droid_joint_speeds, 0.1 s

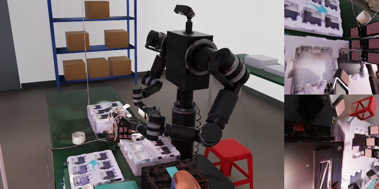R joints 110 -84 -128 -75 -68 -55 78, 218 18 87, -69 59 -41, 70 68 -20, 94, tips -33 88 163, 27 182 203, 16 209 181, 12 232 154. L joints 49 71 133 73 62 53 95, 412 108 109, -59 -52 -62, -76 63 19, 53, tips -24 -98 157, -24 -152 166, -27 -171 139, -32 -190 113. Camera 906 1610 985, -32 -88 -34, -94 34 0

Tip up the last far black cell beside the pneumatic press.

[0.00, 0.00, 0.00, 0.00, 0.00, 0.00, 0.00, 0.20, 0.000, 0.000, 0.000, 0.000, 0.000, 0.000, 0.000, 0.000, 0.000, 0.000, 0.000, 0.000, 0.02, 0.03, 0.01, -0.04, 0.00, 0.00, 0.04, 0.57, 0.000, 0.000, 0.000, 0.000, 0.000, 0.000, 0.000, 0.000, 0.000, 0.000, 0.000, 0.000]
